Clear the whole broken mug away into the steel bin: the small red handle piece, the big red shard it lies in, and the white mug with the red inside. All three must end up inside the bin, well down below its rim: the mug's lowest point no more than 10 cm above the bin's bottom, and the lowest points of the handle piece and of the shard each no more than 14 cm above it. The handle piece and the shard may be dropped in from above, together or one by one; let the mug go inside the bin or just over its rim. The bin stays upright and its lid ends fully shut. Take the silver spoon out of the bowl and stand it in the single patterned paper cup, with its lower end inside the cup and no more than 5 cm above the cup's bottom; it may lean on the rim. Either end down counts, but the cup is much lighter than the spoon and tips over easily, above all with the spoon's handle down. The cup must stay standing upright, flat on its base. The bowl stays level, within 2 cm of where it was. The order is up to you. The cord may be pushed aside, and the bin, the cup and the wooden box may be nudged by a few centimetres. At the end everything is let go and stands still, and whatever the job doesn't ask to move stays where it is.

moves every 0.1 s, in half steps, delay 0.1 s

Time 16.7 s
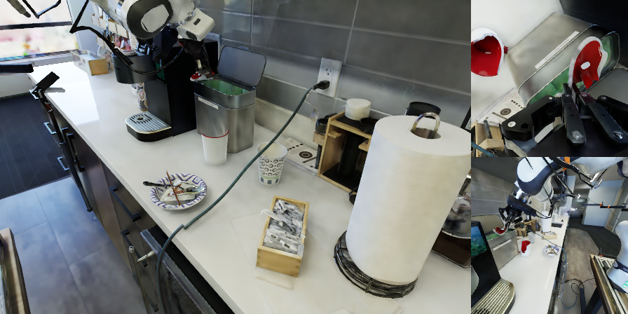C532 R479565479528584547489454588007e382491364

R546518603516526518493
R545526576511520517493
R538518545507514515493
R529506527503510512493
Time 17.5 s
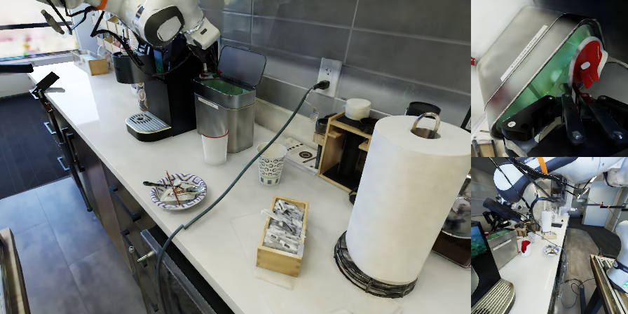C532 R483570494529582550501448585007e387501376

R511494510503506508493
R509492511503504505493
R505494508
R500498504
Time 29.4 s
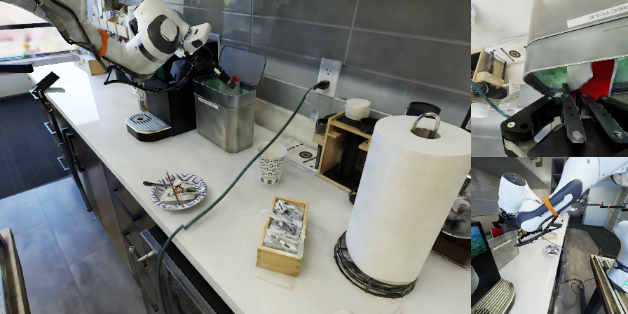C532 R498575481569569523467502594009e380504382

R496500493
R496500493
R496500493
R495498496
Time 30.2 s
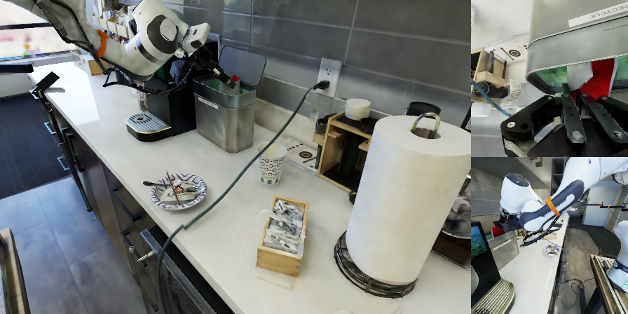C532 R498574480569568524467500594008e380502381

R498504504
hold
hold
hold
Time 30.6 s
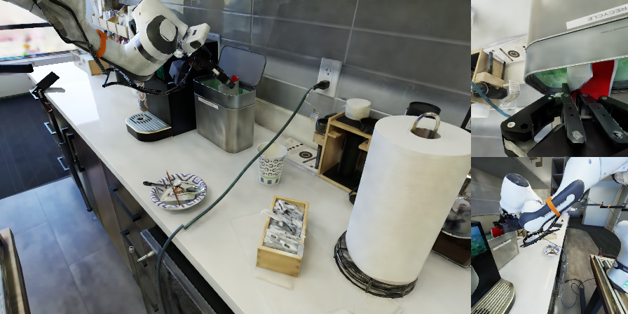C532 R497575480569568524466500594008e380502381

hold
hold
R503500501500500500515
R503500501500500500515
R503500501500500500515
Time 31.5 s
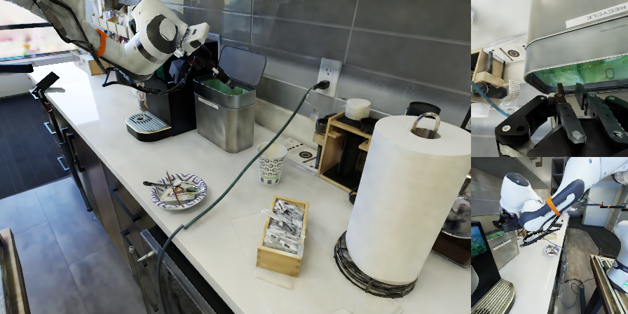C532 R498574480569568525467500594023e380502380

R510462496508500505500
R524448492522500517500
R535442485538498526500
R548446479548498536494
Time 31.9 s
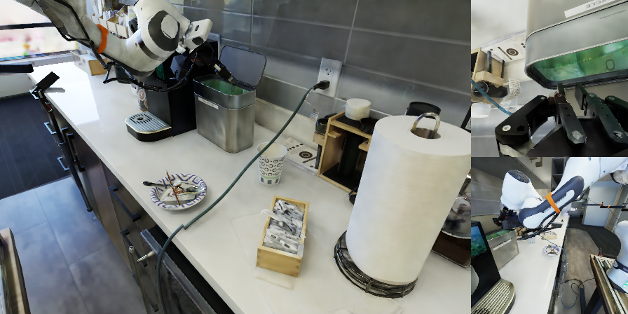C532 R500570480566569528468492594023e383501378

R554452473553496540494
R555464475555496543494
R552472481555496543500
R554482487554496544500
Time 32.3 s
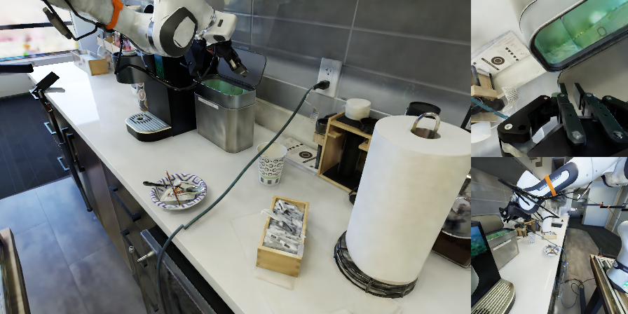C532 R509562476552570548473460587016e394497367

R554490492555496546500
R556500498554496549500
R561506507554494551500
R567516519552494552500
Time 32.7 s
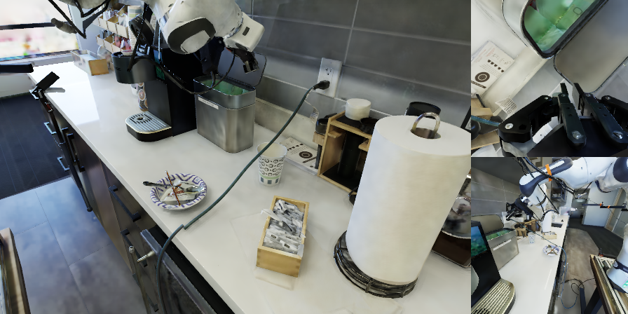C532 R516557472537564568485432572015e405499358

R570520529552494552500
R566532548545494545500
R561540563541494538500
R546548580528494525500
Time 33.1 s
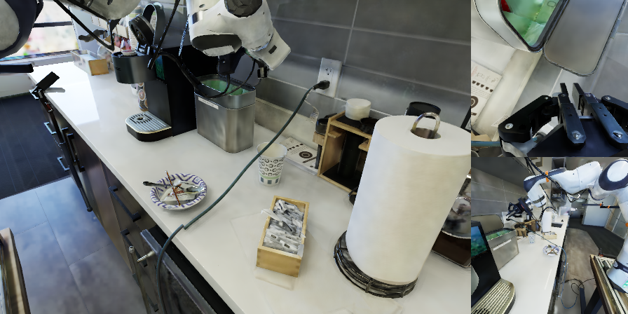C532 R525556473522554581501417555015e416506355

R532554588520496516500
R523554585512498511500
R515552580508498509500
R511542559504498510500
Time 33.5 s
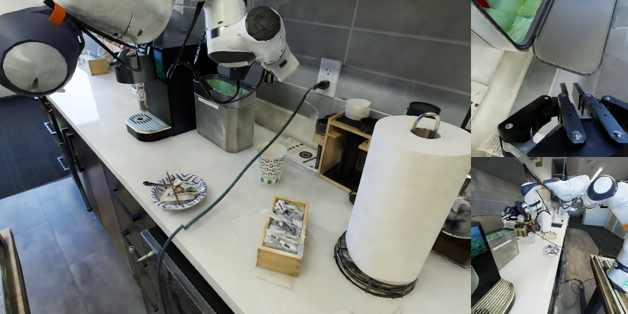C532 R529560482518547586505412547015e423517359

R509538537500500507500
R486524509500500507500
R463512490497498507500
R442506472497498507500
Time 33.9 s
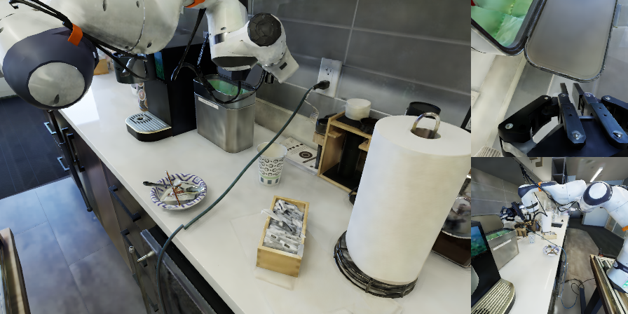C532 R530561487517545587506411545015e424522362

R426506454497500507500
R422512436496500505500
R419524424494500506500
R433534436492500505500
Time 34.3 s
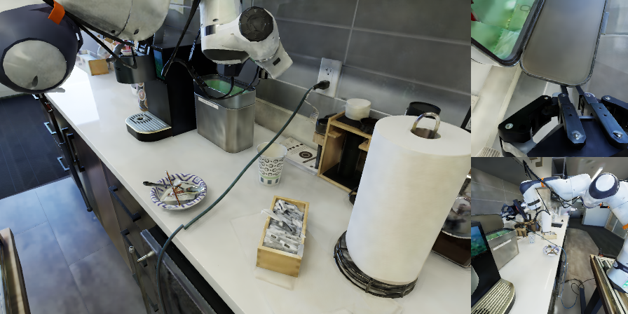C532 R524557484517544588506410543015e421514358

R450538451492500505500
R466540469493502504500
R478538481496502505500
R484536486
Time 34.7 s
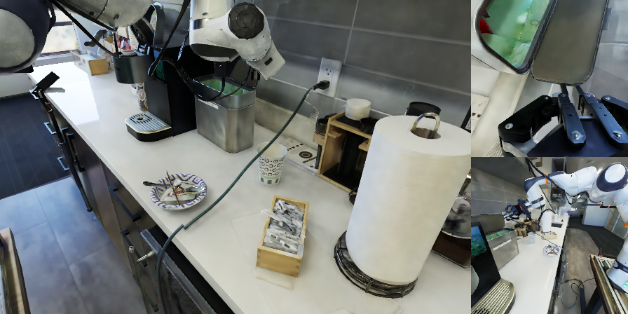C532 R518557479516546588506411545015e418507353

R490532488
R493524488
R496514490
R497504495
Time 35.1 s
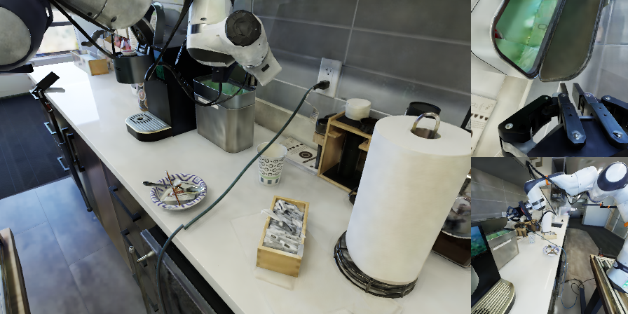C532 R517561478515547587508412546015e417506353

R499498498
R500496500
hold
hold
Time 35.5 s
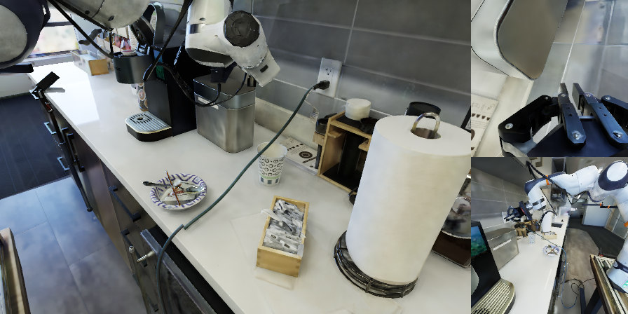C532 R516561477515547587508412546015e417506352

R503502501
R504502502
hold
R500500504
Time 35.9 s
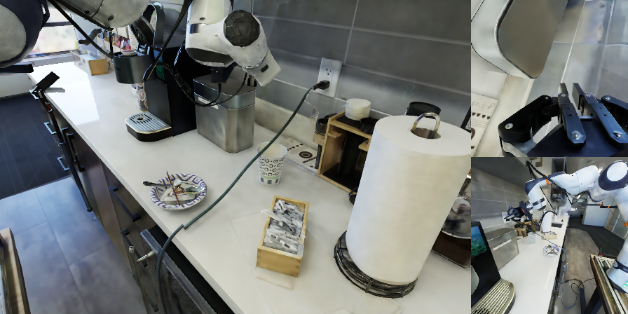C532 R517561477516547587508412546015e417505352

R499500506
R499500506
R500500504
hold
hold
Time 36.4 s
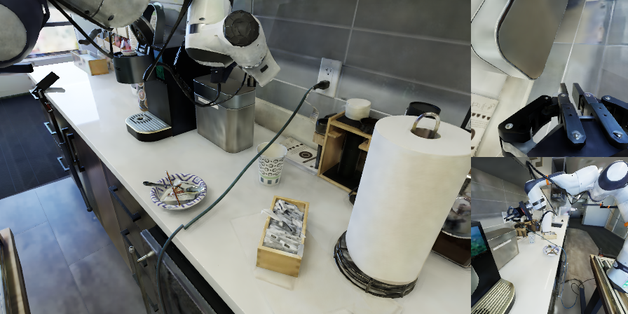C532 R516561477515547587508412546015e416505352

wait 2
R482506483493502500500
R459512462483502499500
R425526427468504499500
R394534396456504497500
R370542372446506496505
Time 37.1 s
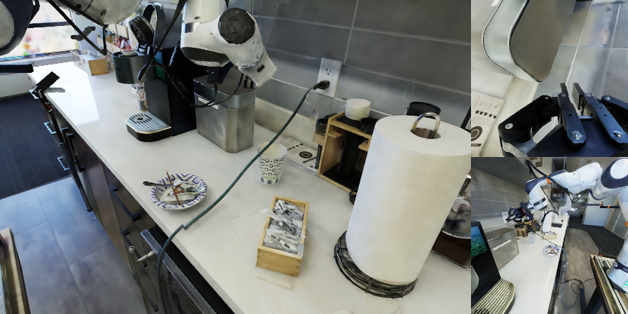C532 R512563474516552584508415551015e412502351

R353546354439508496505
R345550345437510495507
R342552339437510495500
R342554339437510495506
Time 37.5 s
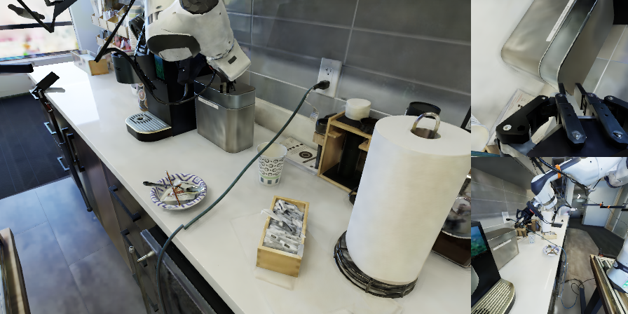C532 R495569458517572567507431572022e396489347

R345554340439508493500
R347556343441508492506
R348556345442506494500
R348560345440506495506
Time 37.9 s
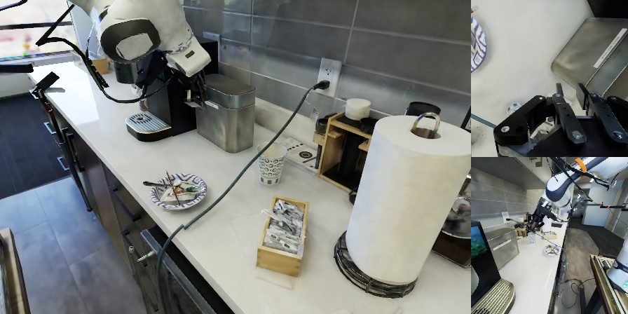C532 R475577438521588543509454588029e377481340

R350560349440506495500
R357566356444504493500
R365572361445504492500
R392578377452504492500
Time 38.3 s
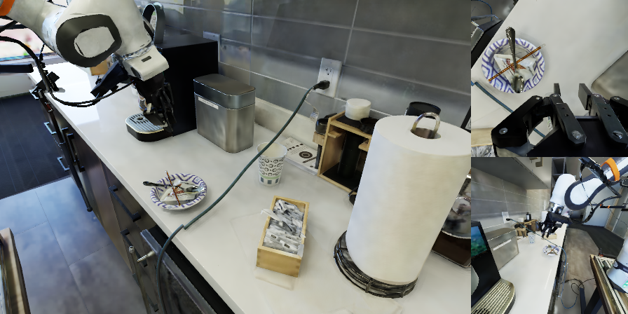C532 R454586420522596518510479597033e361479334

R417580394460504492500
R450580425471502492500
R474580448480500494500
R492556469487500494500
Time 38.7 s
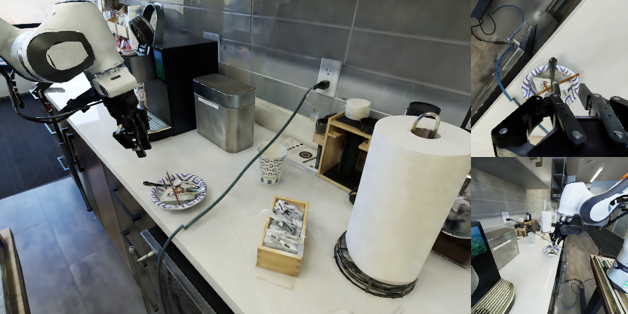C532 R441598407523597501512496599033e352479332

R503534486491498494500
R506518498496498493500
R507510503497496495500
R507508503497496495500
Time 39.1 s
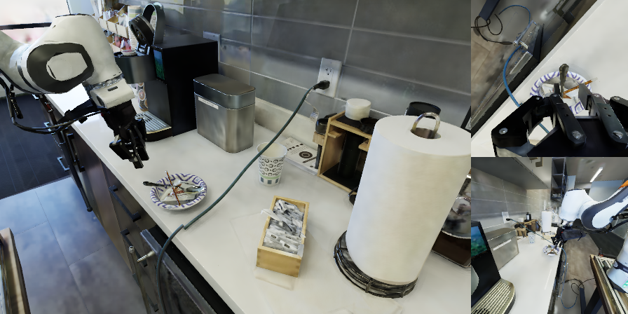C532 R440602403523597498513499599033e353479333

R506508501497496495500
R504508502
R501508502
R501506502
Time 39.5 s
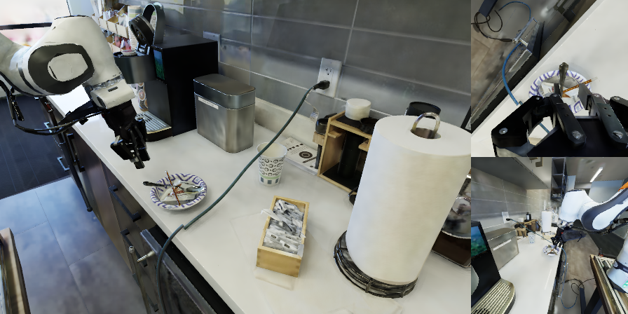C532 R441603404525597497512500599033e353479334

hold
hold
hold
hold
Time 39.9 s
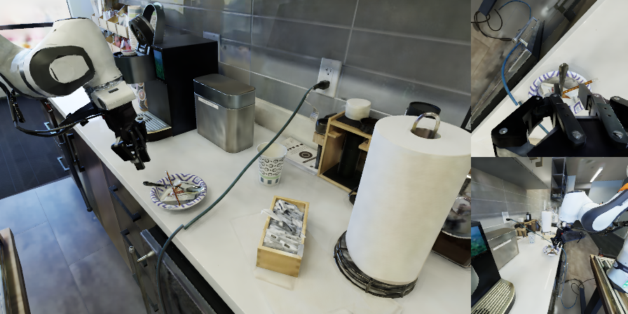C532 R441604404526597497512500599033e354479335

hold
R499530498500500504500
R499562498500500507500
R499584498500500507500
R498598501500500507500
R498584504502500506500
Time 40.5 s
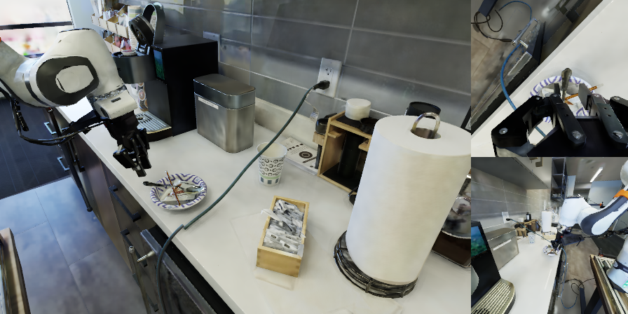C532 R441610403525597497511501599033e359479337

R497568507503500505500
R500540507
R500520504
R500506504
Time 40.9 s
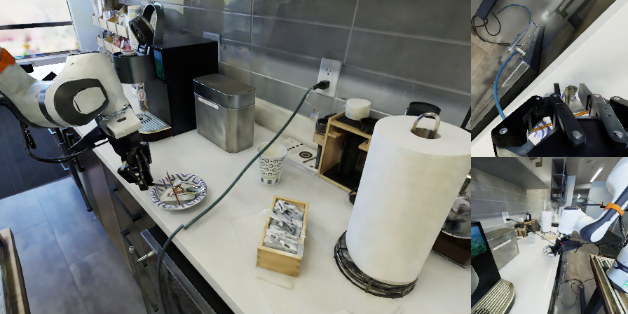C532 R440621403522597498511500599033e369480340

R502498503
R502496503500500500467
R504496502500502500467
R504496502500502500470
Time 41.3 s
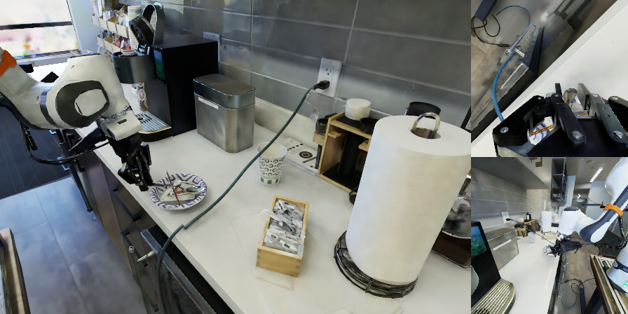C532 R440621403522597498511499599025e370480340

R503496501500500500479
R502476499498500501481
R501454497498500501481
R504414500500502500481
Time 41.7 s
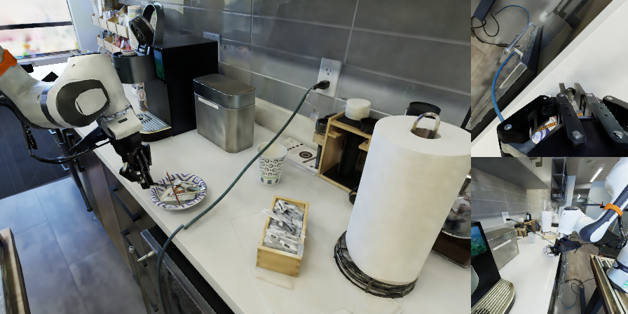C532 R441620404522598499512498599019e368480339

R506380501501502502490
R521354511508508502490
R532342517517514504490
R551350532530522510490
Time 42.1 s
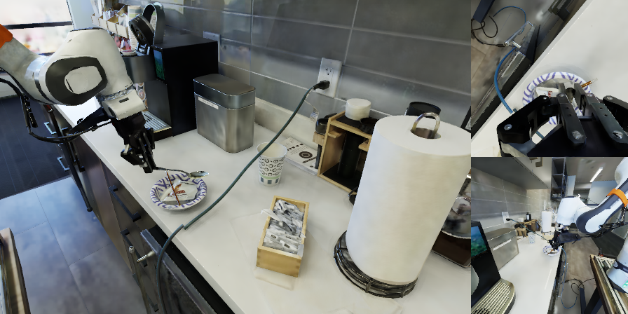C532 R445606406522597501517495598019e361479337

R564362542538528516490
R582382555547534522490
R594398566551538529490
R604414579556540536490
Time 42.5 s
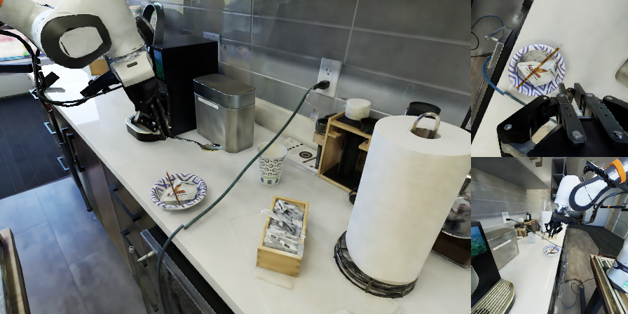C532 R459582413521596519538474589019e358479334

R610428589558540539490
R620438597561540544490
R625446601560540547490
R631450602561538551490
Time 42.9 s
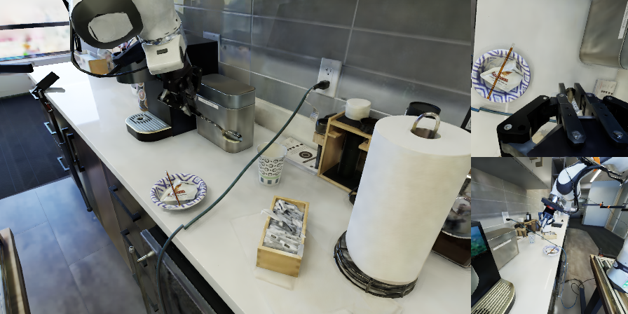C532 R474571422514591540560460569019e369479335

R636450603560538554490
R637454601558538558490
R637456598556536559490
R623468586550530553490
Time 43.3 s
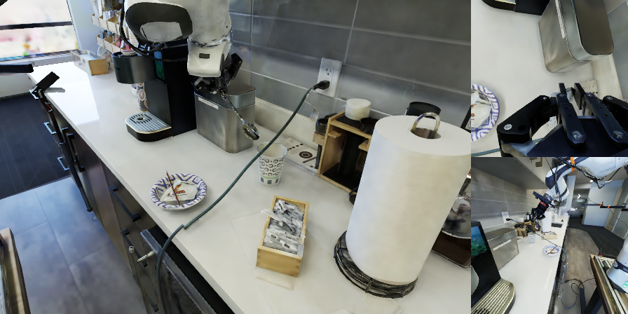C532 R493563434505578563582461542019e387484339

R607476577544524548490
R580494556533514538490
R559506541525508529490
R534506531517504520490
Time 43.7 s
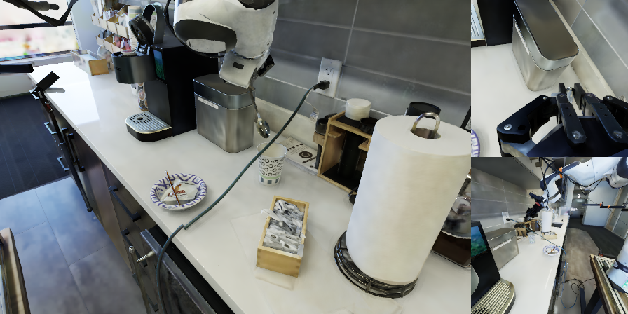C532 R509561441500565576593472523019e403491342

R515502524511500514490
R501494521508498509490
R495490518507498507490
R491492515507498507490
